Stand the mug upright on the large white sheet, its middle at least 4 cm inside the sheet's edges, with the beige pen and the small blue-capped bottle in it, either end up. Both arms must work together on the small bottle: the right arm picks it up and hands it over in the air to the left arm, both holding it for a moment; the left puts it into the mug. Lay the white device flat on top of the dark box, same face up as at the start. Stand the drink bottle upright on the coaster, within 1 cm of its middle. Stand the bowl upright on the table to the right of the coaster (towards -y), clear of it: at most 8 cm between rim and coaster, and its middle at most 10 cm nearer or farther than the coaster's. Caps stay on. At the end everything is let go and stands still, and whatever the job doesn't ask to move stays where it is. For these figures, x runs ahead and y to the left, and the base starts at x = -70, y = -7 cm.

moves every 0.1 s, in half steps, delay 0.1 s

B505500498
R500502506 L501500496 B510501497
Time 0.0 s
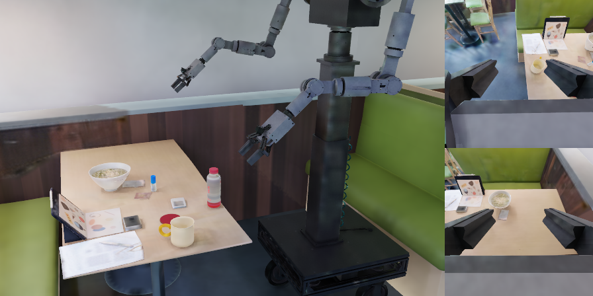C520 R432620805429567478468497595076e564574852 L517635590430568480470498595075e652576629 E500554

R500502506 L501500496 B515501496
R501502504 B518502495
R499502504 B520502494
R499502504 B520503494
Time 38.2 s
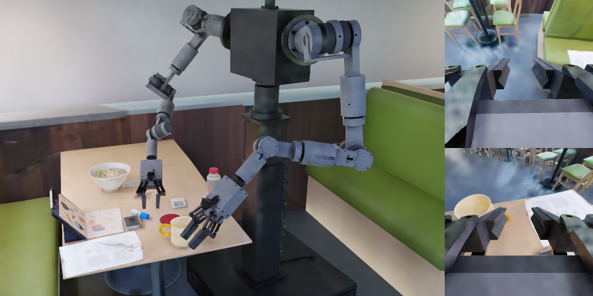C520 R428701626508560420401500490042e432613762 L475663504435568467453498588039e605617550 E500554

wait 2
R501504503502498501500e499500497
R505514507508490507500e494498490
R507530516516480513500e486496481
R504540525524470518500e480492470
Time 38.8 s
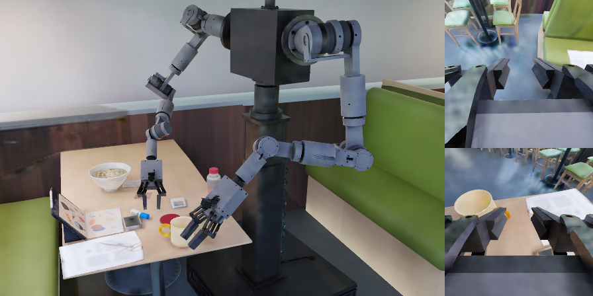C520 R428702627509562422401498487042e432613761 L475663504435568467453498588039e605617550 E500554

R497548537531464522500e477490464
R485550551534460526500e472486459
R470546566537458528500e469482457
R454536575539458529500e468480455
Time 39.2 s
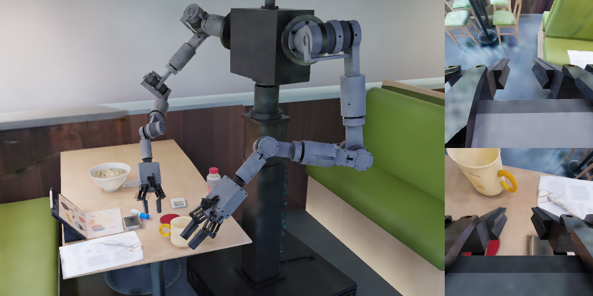C520 R427714637516582445411487455042e426610753 L475663504435568467453498588039e605617549 E500554

R439522581542458528500e471478454
R431510583541462525500e471478454
R426496583540466522500e473476458
R428486576537472520500e478478462
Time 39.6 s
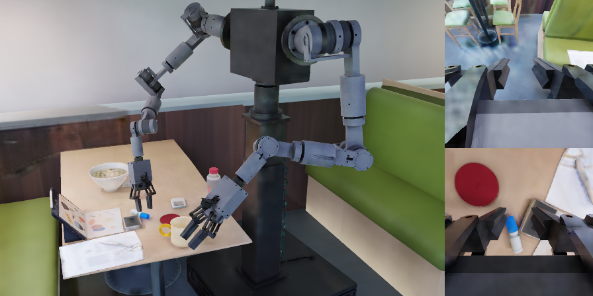C520 R414718655509597477432489427042e420605744 L475663504435568467453498588039e605617549 E500554

R435480562530478517500e481482469
R450482548524484511500e488486477
R471488527515492506500e493492484
R491494509505496503500e496496495
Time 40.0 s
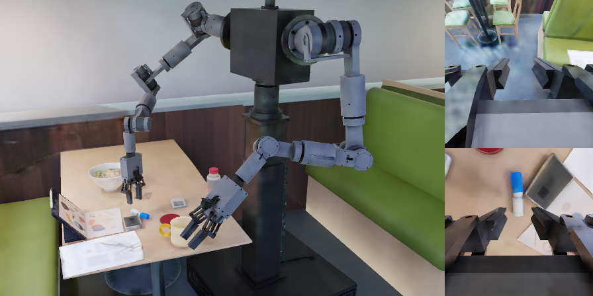C520 R401715668501600498445499417042e416602738 L475663504435568467453498588039e605617549 E500554

hold
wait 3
R499504502
R500506500
R501508498
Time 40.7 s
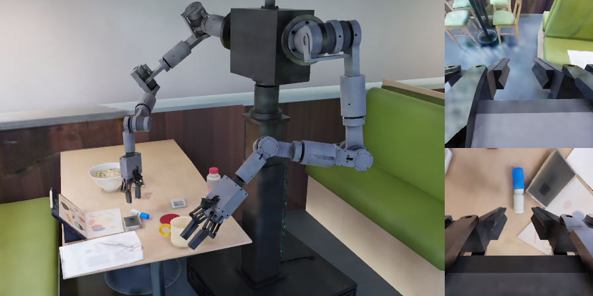C520 R401714668500600500446500416042e416602737 L475663504435568467453498588039e605617549 E500554

R500508500e531522499
R500506500500502500500e535526499
R503508499
R503508499
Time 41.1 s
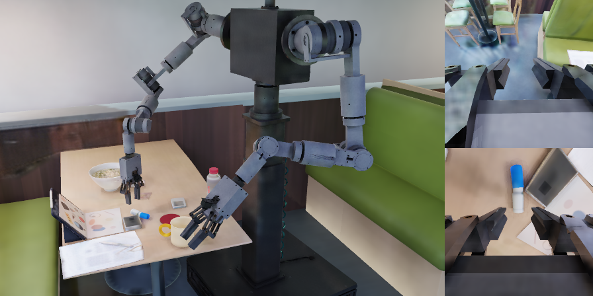C520 R400716668499600500445500416042e420604737 L475663504435568467453498588039e605617549 E500554

R502508501
R501508498
R500508500e518512496
R500506500e520512497
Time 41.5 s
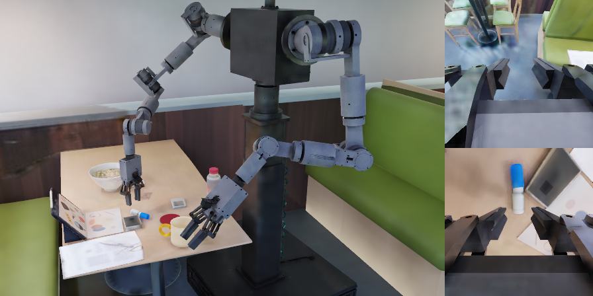C520 R400717668500600500445500416042e421605736 L475663504435568467453498588039e605617549 E500554

R503506499498502499500
R501508498
R500508500
R500506500
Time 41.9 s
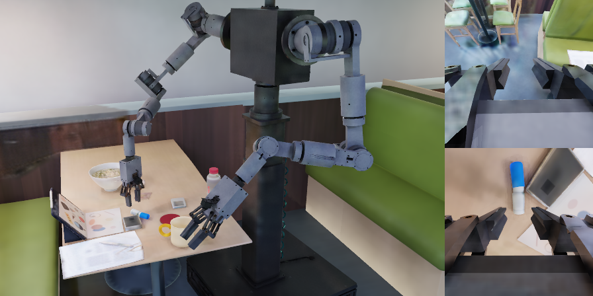C520 R400719669500600499445499417042e424606736 L475663504435568467453498588039e605617549 E500554

R500508500
R501508498500502500500
R501506498
R500506500
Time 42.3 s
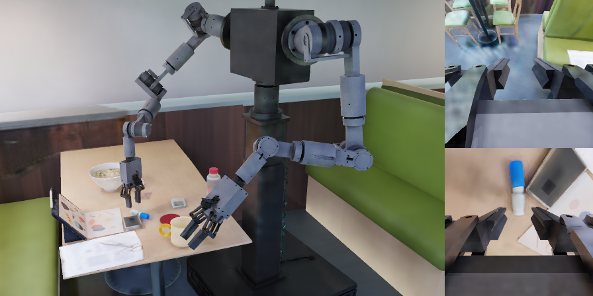C520 R400720668500600499444499417042e424607735 L475663504435568467453498588039e605617549 E500554

R500508500
R501508498
R501508498
R502508501
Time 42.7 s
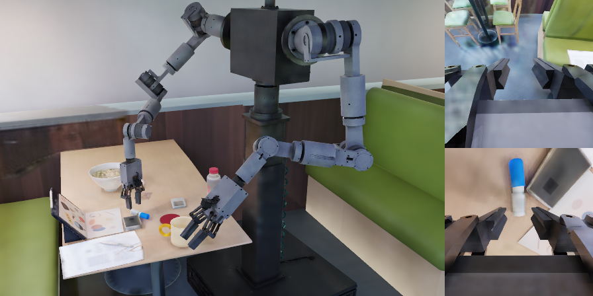C520 R400722669500600499444499417042e425607734 L475663504435568467453498588039e605617549 E500554

R502506501
R501506498e513506493
R501508498e513506493
R502508501
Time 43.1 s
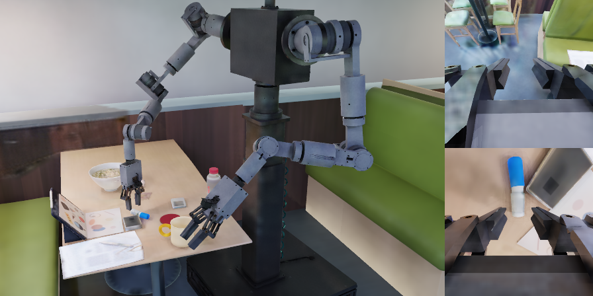C520 R400723668499600499444499417042e426607733 L475663504435568467453498588039e605617549 E500554

R500508500
R501508498
R501506498
R500506500
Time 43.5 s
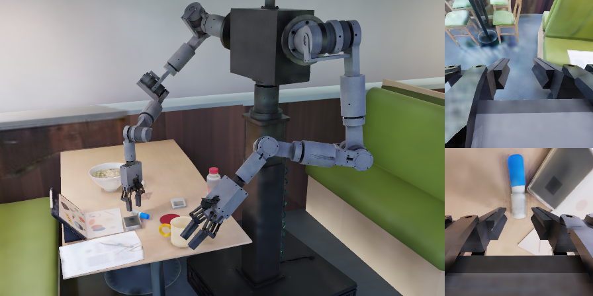C520 R401725668500600499444499417042e427608733 L475663504435568467453498588039e605617549 E500554

R500508500
R500508500
R501506498
R501506498
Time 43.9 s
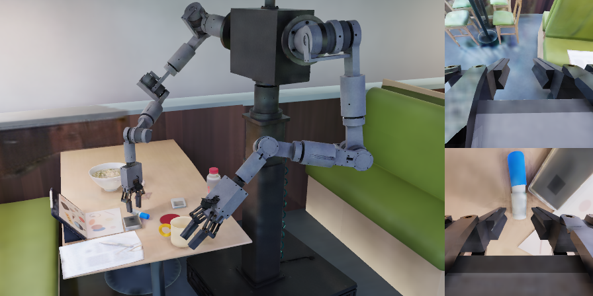C520 R401726669500600499444499417042e428608732 L475663504435568467453498588039e605617549 E500554

R500508500
R500508500
R501506498
R501508498
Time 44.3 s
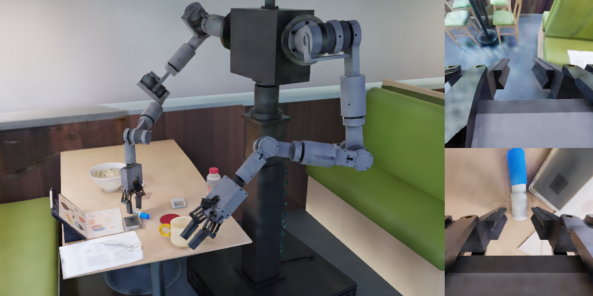C520 R401727669500600500444499417042e428608731 L475663504435568467453498588039e605617549 E500554

R500508500
R500506500
R500506500
R501508498
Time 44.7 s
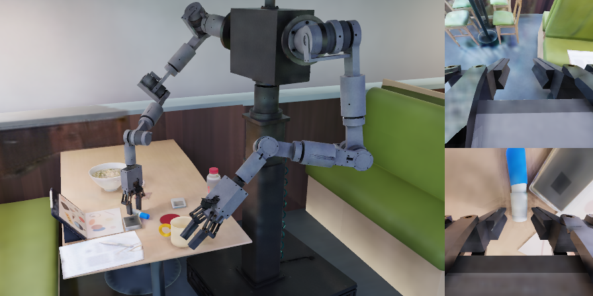C520 R401729669500600499444499417042e429608730 L475663504435568467453498588039e605617549 E500554

R501508498
R501506498
R498506499
R501506498
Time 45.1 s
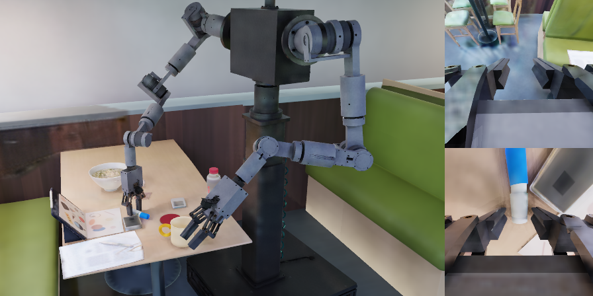C520 R401730669500600500444499417042e430608729 L475663504435568467453498588039e605617549 E500554

R501506498
R501506498
R500506500
R500508500
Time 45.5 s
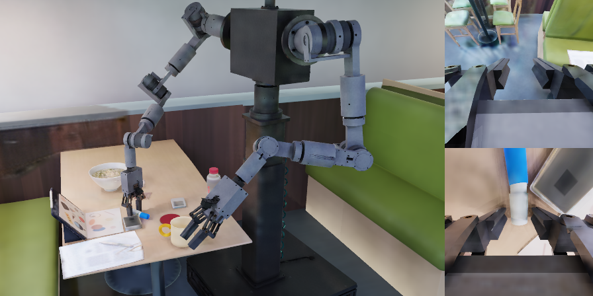C520 R401732669500600499444499417042e430608728 L475663504435568467453498588039e605617549 E500554

R500506500e512504491
R501506498
R501508498
R501506498
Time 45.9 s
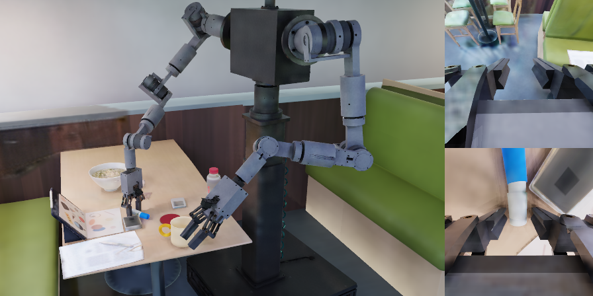C520 R400733668500600499444499417042e432608726 L475663504435568467453498588039e605617549 E500554

R500500500
R500500500
R500500500
R500498500
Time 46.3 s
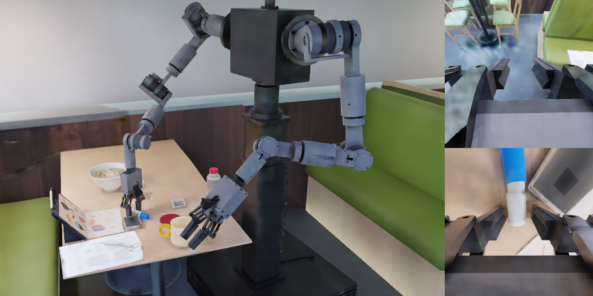C520 R400733668500600499444499417044e432608726 L475663504435568467453498588039e605617549 E500554

hold
hold
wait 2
R500496500500500500495
R500492500500500500495
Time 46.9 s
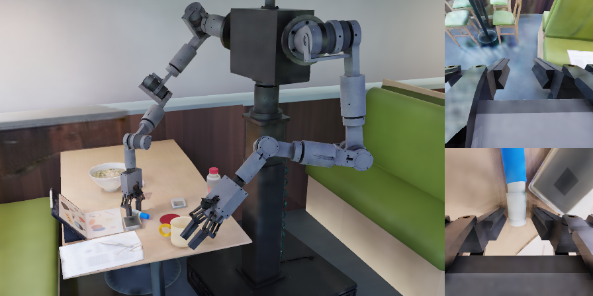C520 R400733668500600499444499417043e432608726 L475663504435568467453498588039e605617549 E500554

R500496500500500500494
R500500500500500500494
R500500500500500500495
R500500500500500500494
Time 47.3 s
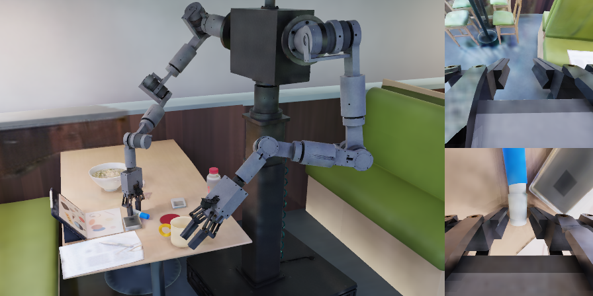C520 R401732668500600499444499417035e432608727 L475663504435568467453498588039e605617549 E500554

R500500500500500500494
R500500500500500500495
R500500500500500500494
R500500500500500500494
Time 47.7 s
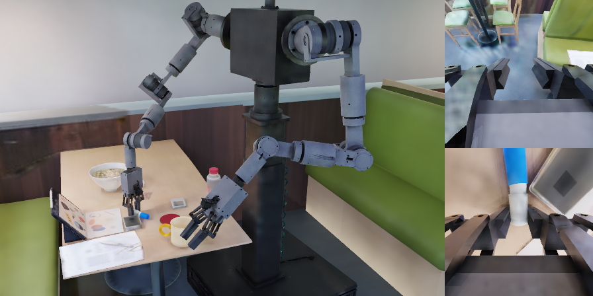C520 R401732668500600499444499417027e432609727 L475663504435568467453498588039e605617549 E500554

R500500500500500500495
R500500500500500500507
hold
hold
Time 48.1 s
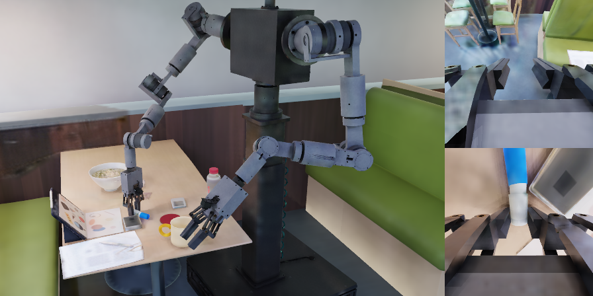C520 R401732668500600499444499417026e432609727 L475663504435568467453498588039e605617549 E500554

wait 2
R504502497500496500500
R509502496500494500500
R512500495500494500500
R512500495500494500500
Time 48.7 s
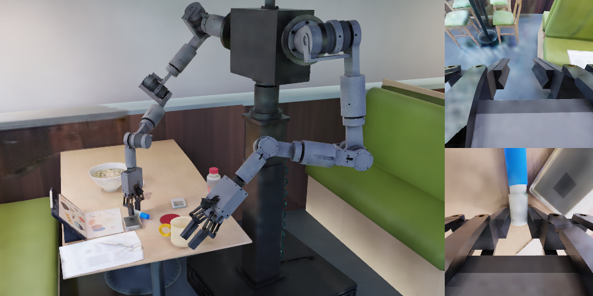C520 R401732668500600499446499416026e431609727 L475663504435568467453498588039e605617549 E500554

R509498496494496490500
R505494498488498480500
R499488502483502472500
R499484502481502469500
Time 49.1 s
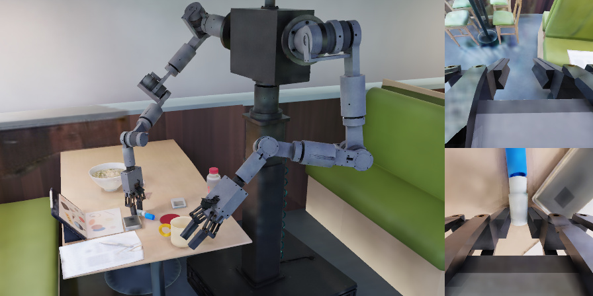C520 R404731667510599494450500414026e429608729 L475663504435568467453498588039e605617549 E500554

R500482500486506476500
R499484502489508483500
R501484503490506485500
R502484501490508485500
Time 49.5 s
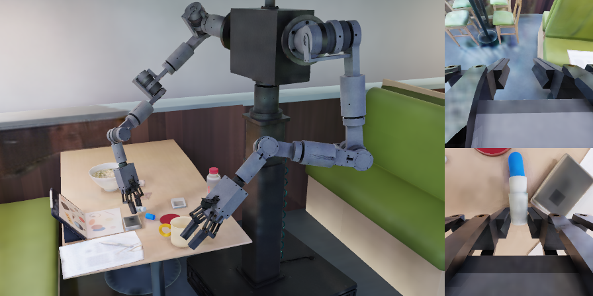C520 R404728668525595484447499415026e424605730 L475663504435568467453498588039e605617549 E500554

R501472507487512479500
R500460512482518474500
R500452516481522476500
R501450519482524479500
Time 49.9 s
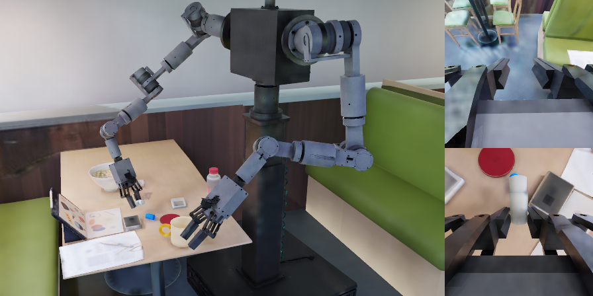C520 R404721669537588471440499420026e420603734 L475663504435568467453498588039e605617550 E500554

R502446524483524481500
R504444525481522480500
R506442526480522482500
R506442526479524484500
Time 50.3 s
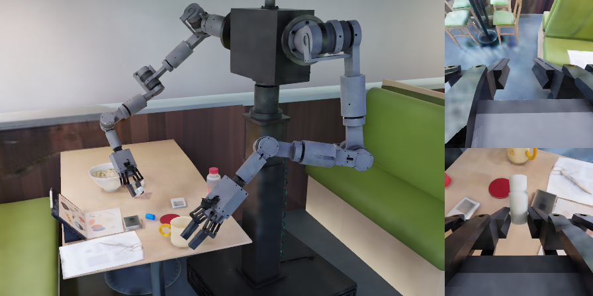C520 R405708673544575450425500434026e419605754 L475663504435568466452498588039e605617550 E500554

R503468515487512490500
R501496507
hold
hold
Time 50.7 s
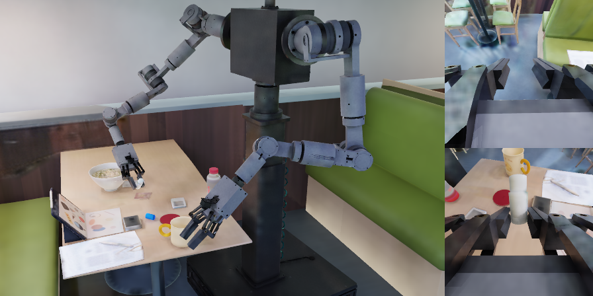C520 R406703678544568442420500440026e422606765 L475663504435568467453498588039e605617549 E500554

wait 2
R530488450489502496500e514512487
R600450336463508484500e551536453
R667390236440516469500e594556417
R610420330461510476500e563536444
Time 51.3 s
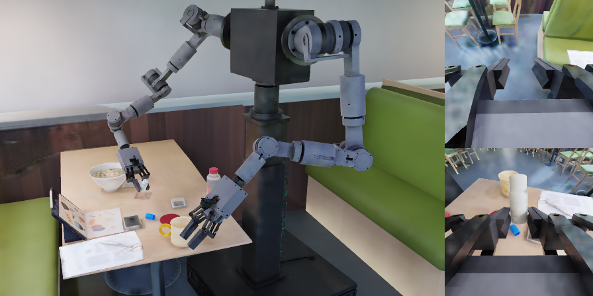C520 R420694653546552428417496444026e429610759 L475663504435568467453498588039e605617549 E500554

R607400340460514473500e574530441
R617354307451526466500e604534432
R591378358462520470500e587524448
R535450446484508487500e533508477
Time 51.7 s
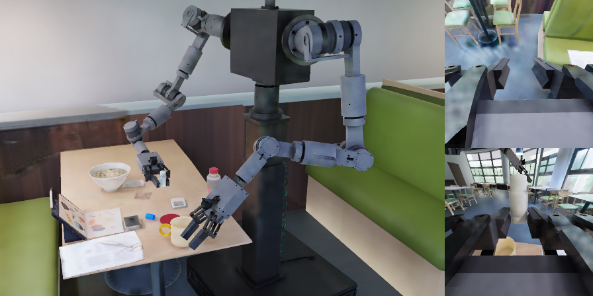C520 R444668615543515411410498456026e446617745 L475663504435568466452498588039e605617549 E500554

R506492490
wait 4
B499495494
B499491489
B500486484
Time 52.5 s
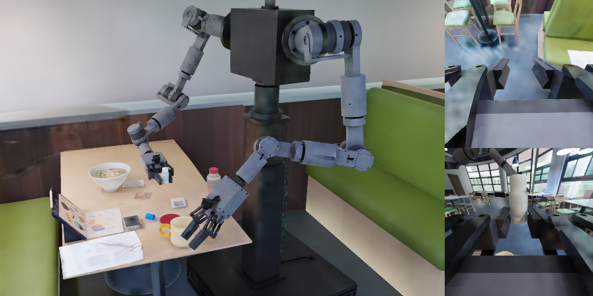C520 R446665611541510409409500459026e449618743 L475663504435568466452498588039e605617550 E500554

B500482482
B500480480
B501479479
B501479479
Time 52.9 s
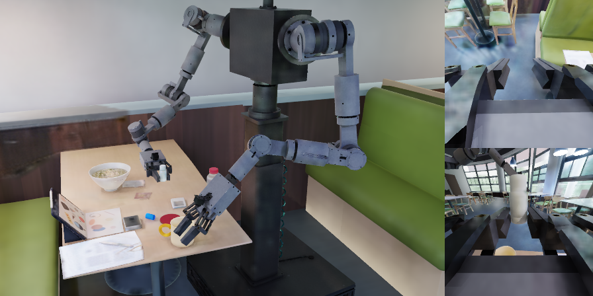C520 R443665618538510408408500462026e450618750 L468663510434568468455498589039e600617552 E500554

B502480479
B502480479
B502480480
B502480480
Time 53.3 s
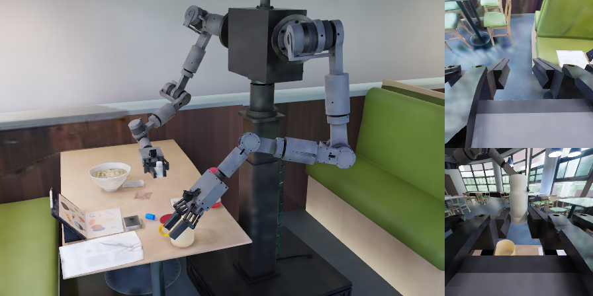C520 R438665627534510407406500465026e450618758 L460663518433568471459498591039e592617555 E500554

B502480479
B502480479
B502480479
B502480479
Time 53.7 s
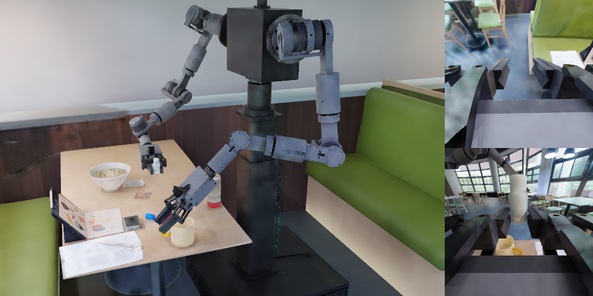C520 R434665634531510406405500468026e451618765 L452663525432568473462498592039e586617557 E500554

B502480479
B502480480
B502480479
B502480479
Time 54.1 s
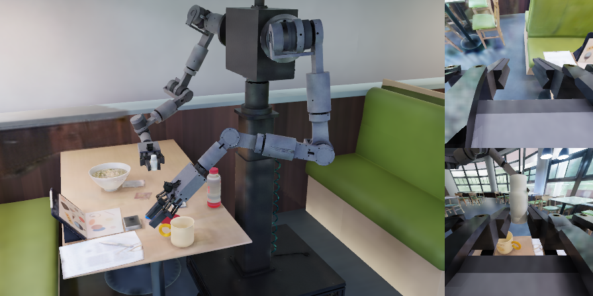C520 R430665643528510404404500472026e452618773 L444663533431568476465498594039e579617560 E500554

B502480479
B502480479
B502480479
B502480480
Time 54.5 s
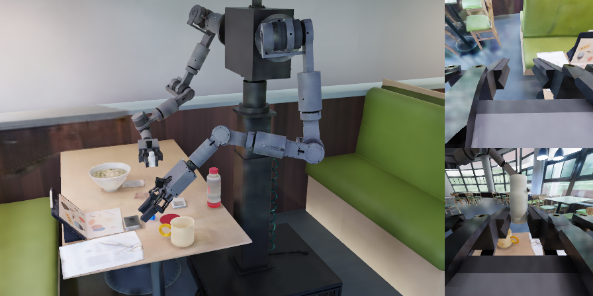C520 R426665654524510403403500476026e454618782 L435663543430568479469498595039e571617564 E500554

B502480480
B502480479
B502480479
B502480479
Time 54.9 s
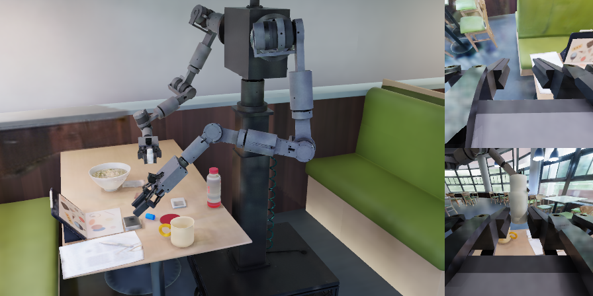C520 R423665663520510403402500480026e455618791 L428663552429568481473498596039e565617568 E500554

B502480479
B502481479
B502481479
B502481479
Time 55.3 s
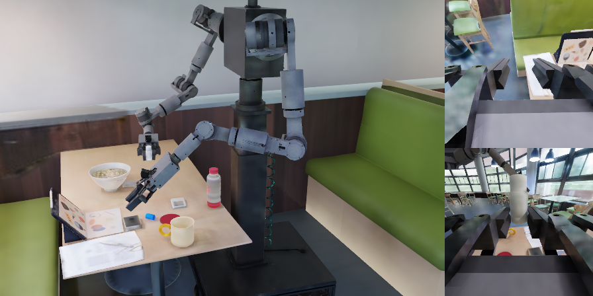C520 R420665672516510402401500484026e457618799 L421663561429568484477498597039e558617572 E500554

B502480479
B501480480
B501480480
B501480479
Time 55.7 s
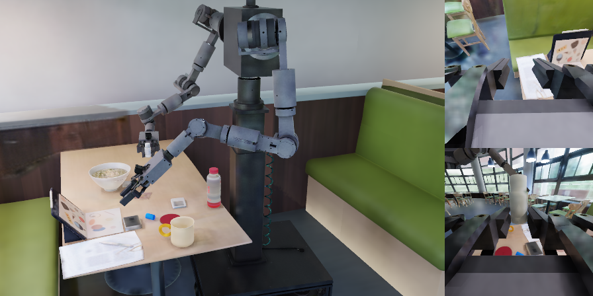C520 R417665681513510401401500487026e459618806 L414663571428568487480498598039e551617576 E500554

B501480479
B500480479
B500480479
B500480479
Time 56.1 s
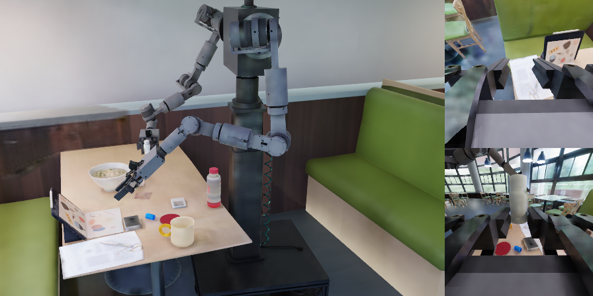C520 R415665691509510401400500491026e461618814 L407663580428568490484498599039e545617580 E500554

B500480479
B499480479
B499480480
B499480480
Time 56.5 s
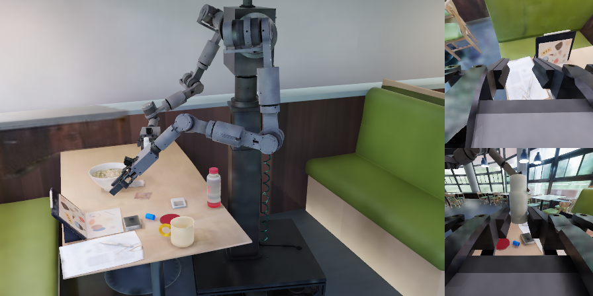C520 R413665700505510401400500495026e464618822 L401663590427568492488498599039e538617585 E500554

B499480479
B499480479
B499480479
B499480479
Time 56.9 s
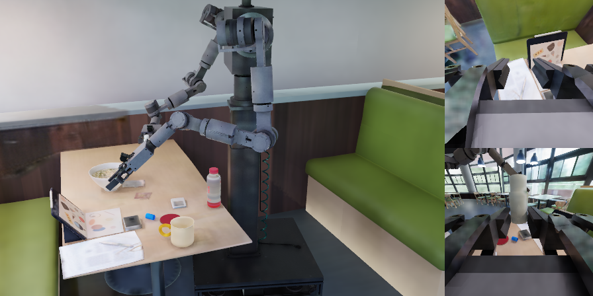C520 R412665710501510400400500499026e467618829 L395663600427568495492498600040e533617590 E500554

B500480479
B500480479
B500485485
B499490490
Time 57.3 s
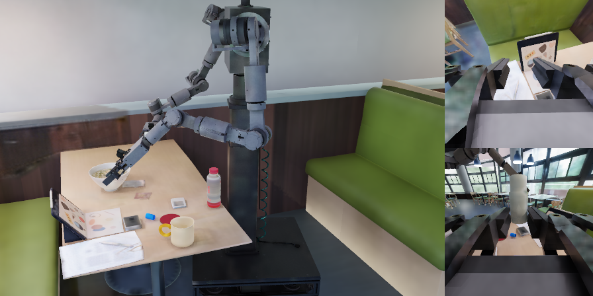C520 R410665718498510400400500502026e470618836 L391663609427568498495498600040e527617594 E500554

B499494494
hold
hold
hold
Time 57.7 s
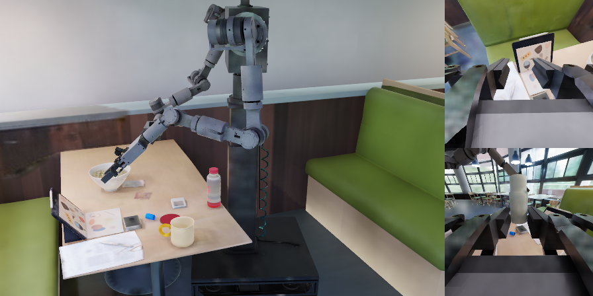C520 R410665723496510401400500504026e472618839 L388663615427568499497498600040e524617597 E500554

hold
L495496514500504500500e494502500
L482480555500514504500e478504501
L465458607498526508500e456506504
L457440654495538512500e434508507
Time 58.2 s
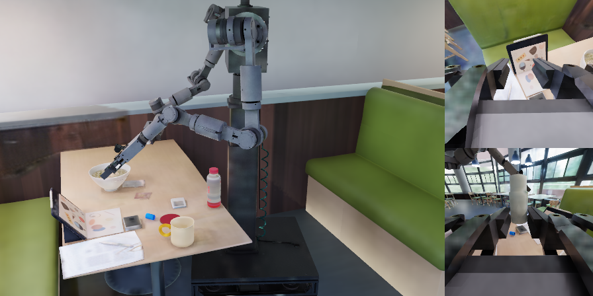C520 R410665723496510401400500504026e472618839 L385660623426567504505499600040e520617597 E500554

L461422692493548514500e416506508
L476408719491558518500e401502512
L499402734487564521500e393496513
L525402737481568523500e383488519
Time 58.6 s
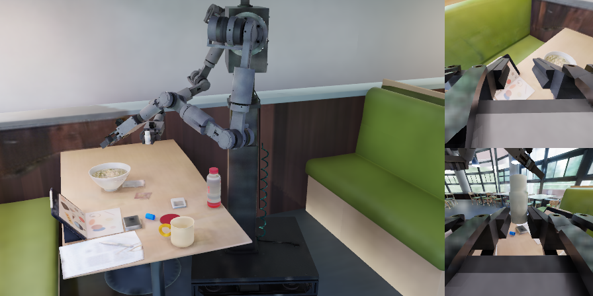C520 R410665723496510401400500504026e472618839 L379642666425559530542508590040e502618599 E500554

L550408726477570527500e379480523
L573422705473570529500e381472523
L592444678469568529500e387464523
L601464647469564531500e395460523
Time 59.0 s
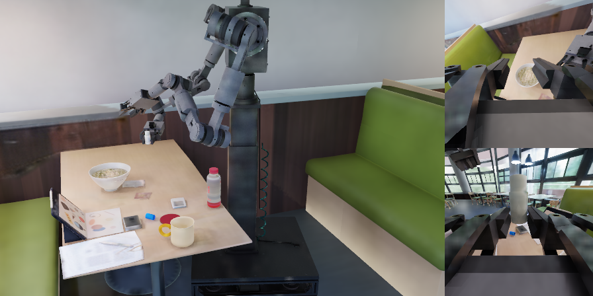C520 R410665723496510401400500504026e472618839 L390626708435554554575531559040e480614603 E500554

L599484611469558531500e407456520
L592504580467552527500e417456522
L578514554469544525500e429458521
L561516533475534519500e445464516
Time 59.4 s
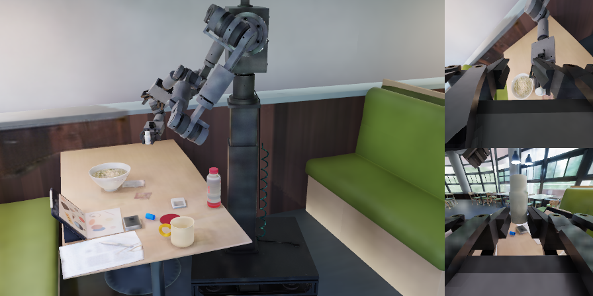C520 R410665723496510401400500504026e472618839 L414623735452558566580559507040e459605608 E500554

L541514518481524515500e459472512
L524512507490514508500e478484507
L508504502496506502500e494496502
hold
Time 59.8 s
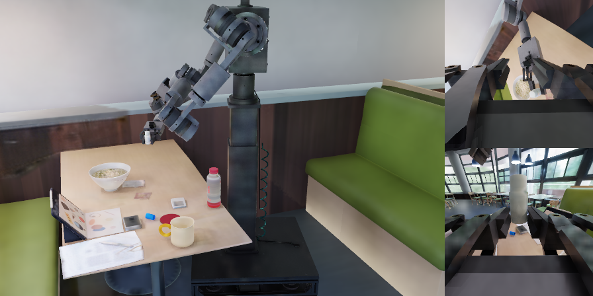C520 R410665723496510401400500504026e472618839 L422626738458562566574566486040e452599610 E500554

hold
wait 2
L502506500498502502500e500502502
L510520504494506506500e496498502
L522538509490514510500e488490503
